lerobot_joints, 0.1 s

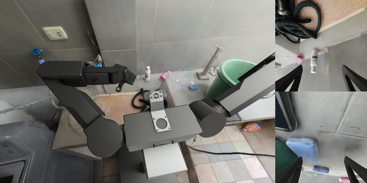R joints 31 121 49 -127 73 20 23, 292 -486 34, 43 -11 -89, -4 99 -14, 78. L joints 105 -36 -98 129 -69 -56 52, 491 79 218, 34 -25 -91, 57 82 0, 74. Torso joints 12. Base. Camera -13 107 781, 58 -10 -81, -18 -98 0
{"right_j1.pos": 31.0, "right_j2.pos": 120.6, "right_j3.pos": 48.6, "right_j4.pos": -126.5, "right_j5.pos": 72.5, "right_j6.pos": 20.1, "right_j7.pos": 22.9, "right_grip.pos": 78, "left_j1.pos": 105.3, "left_j2.pos": -35.7, "left_j3.pos": -97.8, "left_j4.pos": 129.3, "left_j5.pos": -68.7, "left_j6.pos": -56.3, "left_j7.pos": 52.1, "left_grip.pos": 74, "t1.pos": 12.2, "forward.pos": 0.0, "left.pos": 0.0, "turn_left.pos": 0.0}

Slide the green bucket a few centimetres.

{"right_j1.pos": 31.0, "right_j2.pos": 120.6, "right_j3.pos": 48.6, "right_j4.pos": -125.6, "right_j5.pos": 72.7, "right_j6.pos": 18.6, "right_j7.pos": 22.8, "right_grip.pos": 80, "left_j1.pos": 105.3, "left_j2.pos": -35.7, "left_j3.pos": -97.8, "left_j4.pos": 129.3, "left_j5.pos": -68.7, "left_j6.pos": -56.3, "left_j7.pos": 52.1, "left_grip.pos": 74, "t1.pos": 12.2, "forward.pos": 0.0, "left.pos": 0.0, "turn_left.pos": 0.0}
